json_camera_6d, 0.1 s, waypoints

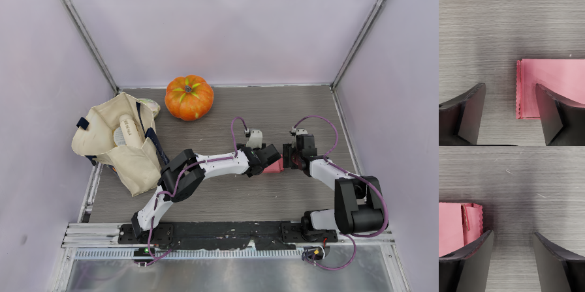R 311 67 1038, 0 -12 99, 100 -4 -1, 50. L 125 57 1024, -1 -27 96, 100 -1 0, 65. Camera 962, -2 -50 -87
{"right": {"position": [0.311, 0.067, 1.038], "rotation": [-0.039, -0.992, -0.122, 0.999, -0.038, -0.006], "gripper": 0.050}, "left": {"position": [0.125, 0.057, 1.024], "rotation": [-0.012, -0.963, -0.270, 1.000, -0.014, 0.005], "gripper": 0.065}}

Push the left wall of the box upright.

{"right": {"position": [0.311, 0.059, 1.024], "rotation": [-0.038, -0.992, -0.124, 0.999, -0.039, 0.001], "gripper": 0.050}, "left": {"position": [0.122, 0.062, 1.026], "rotation": [0.005, -0.970, -0.242, 1.000, 0.003, 0.010], "gripper": 0.065}}
